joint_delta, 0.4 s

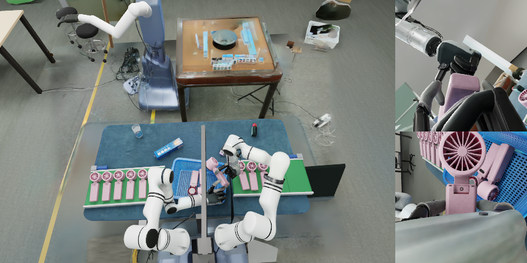R joints 77 -62 50 -87 102 90 -60, 328 -119 234, -9 79 -60, 22 -58 -79, 45, tips 0 92 126, -13 126 154, -14 79 84, -31 80 76, -48 86 70. L joints -100 -103 21 -105 55 74 200, 272 -140 240, 72 -53 45, -1 -66 -75, 67, tips 18 79 136, 33 140 146, 27 79 92, 41 82 80, 57 89 63. Camera -125 12 1394, 54 -3 -84, -8 -100 -2

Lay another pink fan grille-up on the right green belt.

R500500501500500500500455i500500500r500500500 L573464549510548538490507t500500500i500500500r500500500
